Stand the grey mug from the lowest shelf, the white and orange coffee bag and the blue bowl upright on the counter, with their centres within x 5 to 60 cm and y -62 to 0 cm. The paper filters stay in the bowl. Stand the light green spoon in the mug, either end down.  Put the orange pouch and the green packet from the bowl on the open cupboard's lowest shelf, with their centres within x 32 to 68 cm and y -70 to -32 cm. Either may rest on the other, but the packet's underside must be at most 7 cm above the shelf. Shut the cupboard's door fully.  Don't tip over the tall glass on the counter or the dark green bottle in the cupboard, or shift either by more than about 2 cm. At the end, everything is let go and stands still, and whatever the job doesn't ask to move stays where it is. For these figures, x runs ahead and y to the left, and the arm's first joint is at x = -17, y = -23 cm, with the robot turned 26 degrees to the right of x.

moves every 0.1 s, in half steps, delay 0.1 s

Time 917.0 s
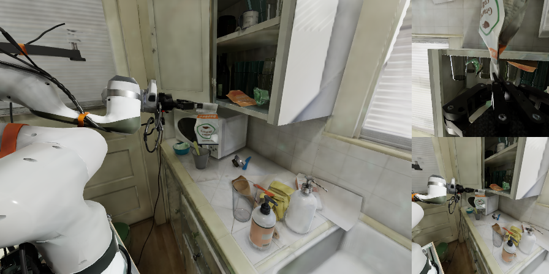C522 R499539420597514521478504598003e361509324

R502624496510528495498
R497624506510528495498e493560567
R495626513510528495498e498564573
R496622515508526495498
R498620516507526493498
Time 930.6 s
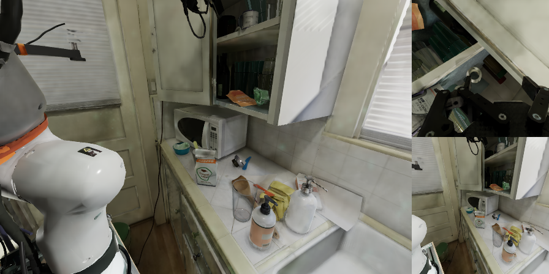C522 R513444458532539586447432550089e438462308

hold
hold
hold
hold
hold
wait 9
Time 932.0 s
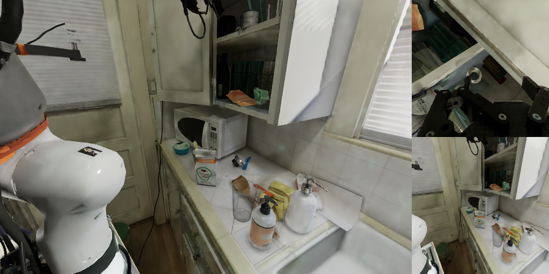C522 R513445459532539586447432550089e438462308

hold
R512504515502500500460
R525510529502500500460
R540516550502500500460
R550516567502500498460
R557512580502502498460
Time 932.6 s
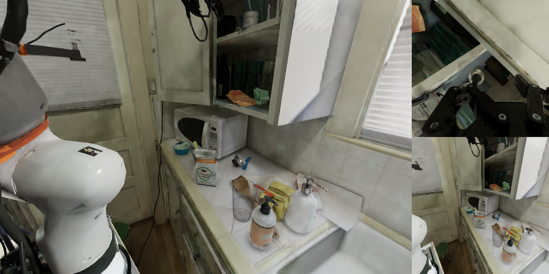C522 R516448460531540586448431550064e439462310

R560506588502502496469
R560502590504502496478
R560498588504502496487
R557498584504502496500
R555496581504502496500
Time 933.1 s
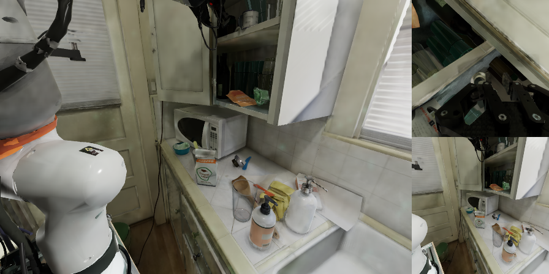C522 R524453471530541586448431551028e443463323

R552496575504502496500
R554498571
R555498560
R556498554
R553498547
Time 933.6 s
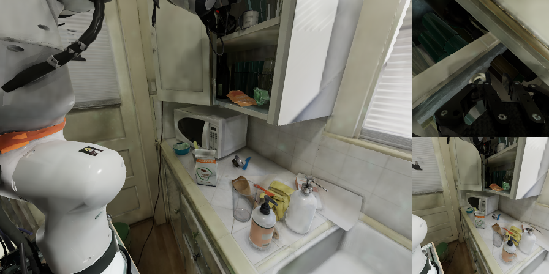C522 R531455481531539587448431550028e447466334

R551498541
R538494532
R527492525
R516492518
R512492515
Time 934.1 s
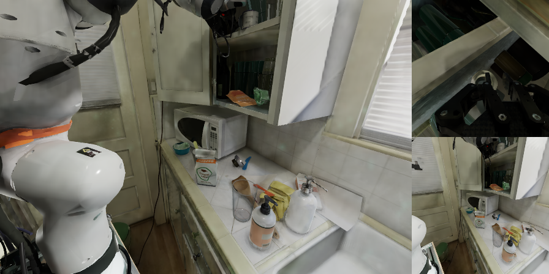C522 R537456485532539587448431550028e449468341

R511492513
R511494513
R511496511
R507498509
R503500506
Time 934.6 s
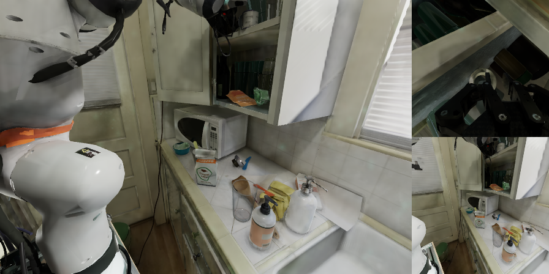C522 R538455486532539587447431550028e450469343

hold
hold
hold
hold
hold
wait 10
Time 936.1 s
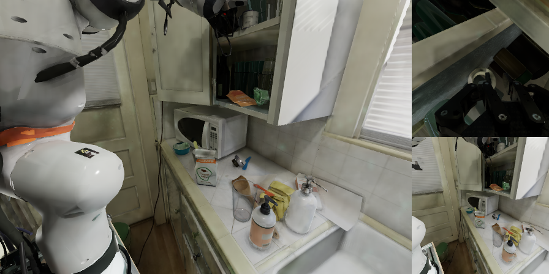C522 R539455487532538587447431550028e451470344

R498504498
hold
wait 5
R509500505
R517502508
R525502511
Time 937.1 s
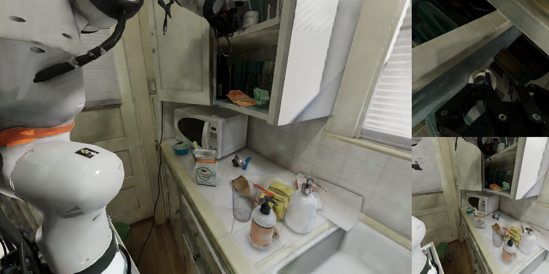C522 R538455487532539587448431550028e451469343

R532502517
R533500523
R532496531
R525492529
R521490528
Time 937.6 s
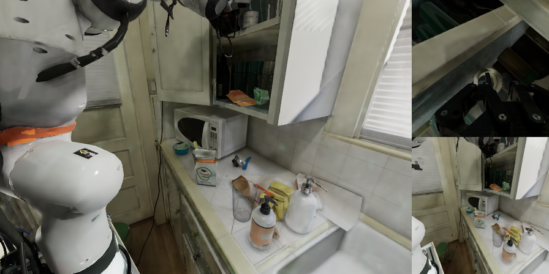C522 R541457487531540586449430551028e452470344

R517490522
R514490519
R514490517
R514492517
R514492515
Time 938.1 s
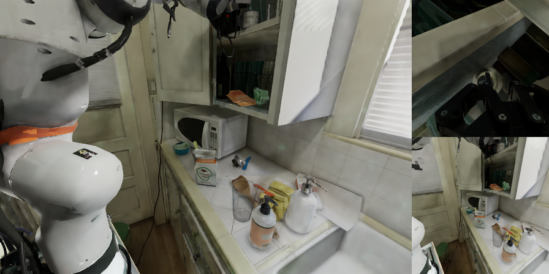C522 R542457488531540586449431551028e453471346

R509490513
R505490508
R500490502
R498494498
R498496496
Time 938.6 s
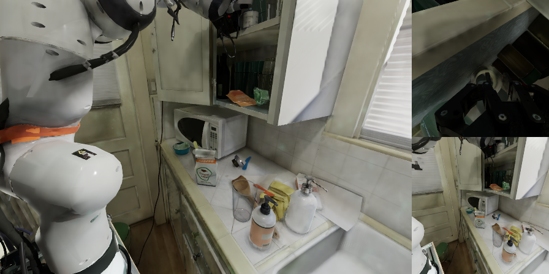C522 R544456491532539587447431550028e454473349

R498500496
R498502496
R498502496
R498502496
R498502496
R498502496
R498502496
R498502496
R498502496
R498502496
R498502496
R498502496
R498502496
R498502498
hold
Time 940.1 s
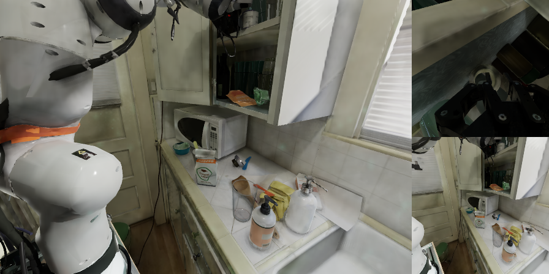C522 R543455490532538587447431550028e454473349

hold
hold
hold
R500500500500500498472
R500500500500500498472
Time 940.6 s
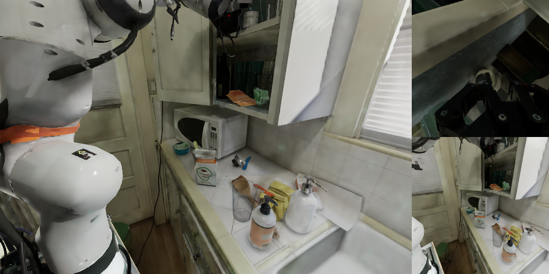C522 R543455490532539587448431550028e454473349

R500500500500500498474
R502502500500500500484
R504506502498500500489
R504504502500500500490
R504504502500500500490
R504504502
R504504502
R504504502
R504504502
R494504499
R483502494
R473502491
R462502488
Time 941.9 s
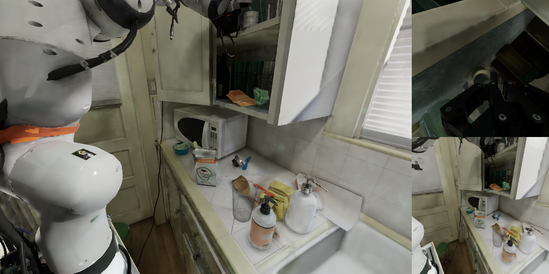C522 R543455490531538587447431549011e453472348

R456500487
R452500485
R460500488
R469500489
R479500492
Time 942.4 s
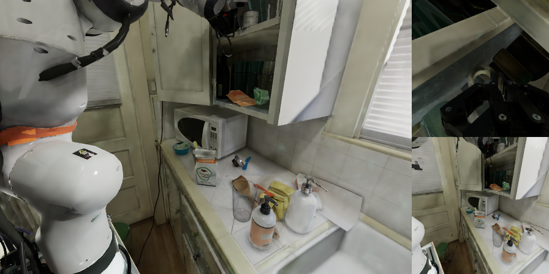C522 R539455489531538587446431549011e452470345

R483500494
R485500496
R488500497
R488500497
R492500499
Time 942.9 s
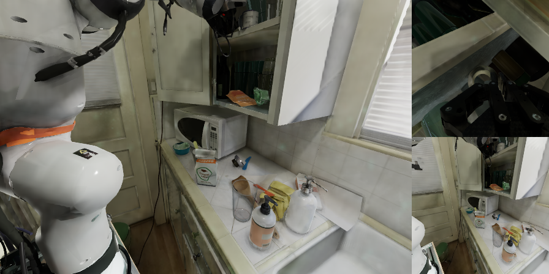C522 R537455488531538587446432549011e451469343

R496500498
hold
hold
hold
R504500500
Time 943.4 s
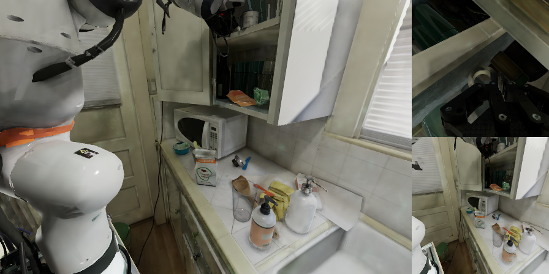C522 R536455488531538587447431549011e450469342

R504500500498502500516
R504500500498502500516
R504500500500500500516
R502496502500500498508
R500490502
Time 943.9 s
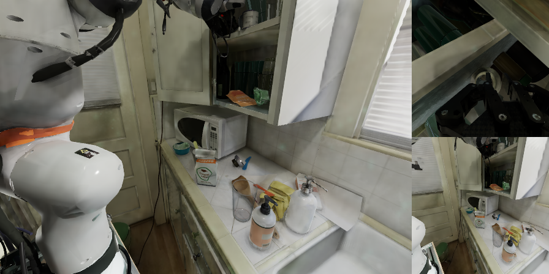C522 R536456487532539586448431551027e450469342

R498488502
R498488502
R498488502
R498488502
R500492502
R500496502
hold
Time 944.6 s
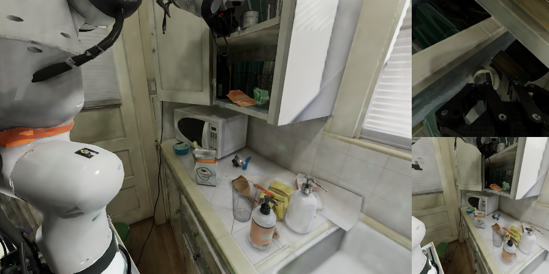C522 R536455487532539586447432550027e450469342

hold
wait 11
R493498491
R484498482
R472494467
R461490452
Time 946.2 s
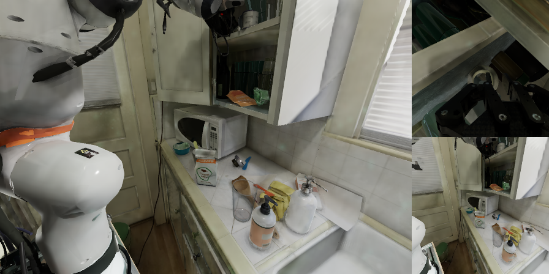C522 R536455487532539586446432550027e449469342

R448486433
R439482420
R427480403503500506500
R416482392503500506500
R409484383503500506500
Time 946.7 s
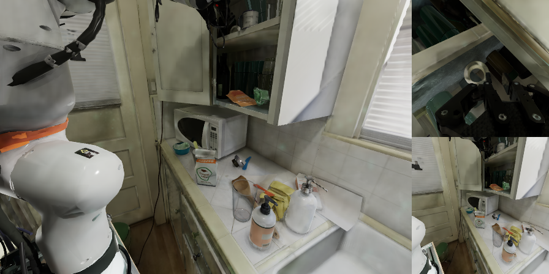C522 R529449479532539586445433550027e446465332

R404488378503502506500
R415496388503502506500
R429504401501502506500
R452514431
R471522455
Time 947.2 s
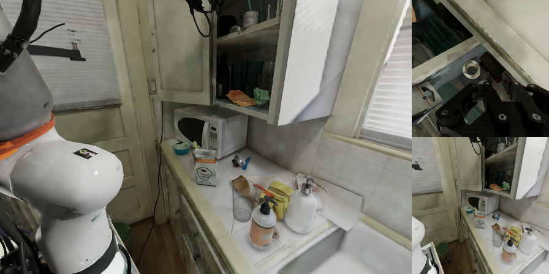C522 R516442463532538587445433549027e439462314

R485526471
R492526483
R494522485
R495516487
R495506489
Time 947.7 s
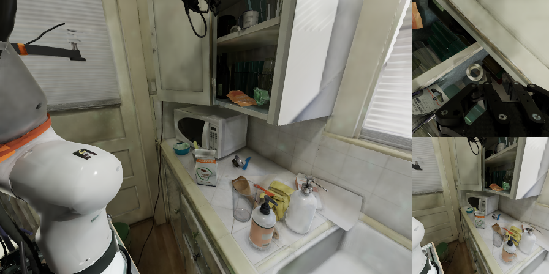C522 R513445459531539586447432550027e437462310

R497500492
R500496498
hold
R502498504
R503498506
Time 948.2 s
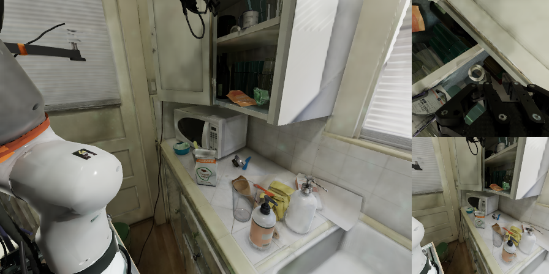C522 R512445458532539586447431550027e436462308

R502498504
R502498504
R502500504
R502500504
R502500504
R502500504
R502498504
R502498504
hold
R502496502
R500496502
R500496502
R500496502
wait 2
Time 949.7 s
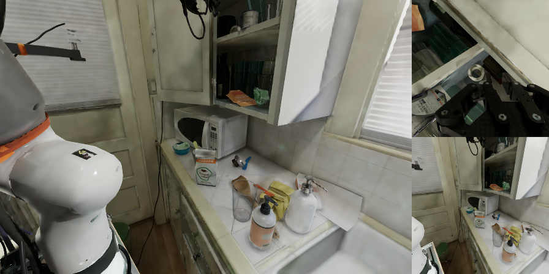C522 R513445458532539587447431550027e436462308

hold
hold
hold
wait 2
R491526493497504494540
R481550490495510489540
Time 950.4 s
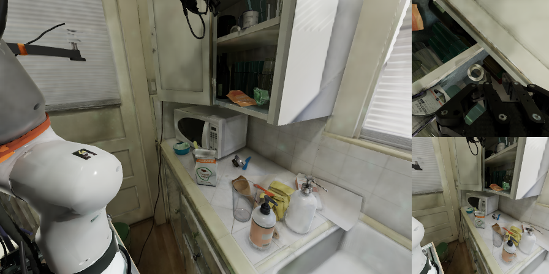C522 R513445458532539586447432550028e436462308

R462596480492518479540
R444634470489522471540
R429664455488526465540
R422680444486528461534
R420686434486530459526
